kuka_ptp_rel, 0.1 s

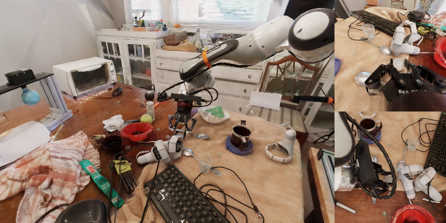R joints -34 61 28 -77 19 107 50, 639 17 29, -21 75 -63, 96 28 1, 42. Camera 381 537 512, 45 -73 -52, -85 -52 -1

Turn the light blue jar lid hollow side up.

PTP_REL {A1 -0.70, A2 0.20, A3 0.91, A4 -0.16, A5 -0.91, A6 0.30, A7 -8.18}
GRIP(1.3)
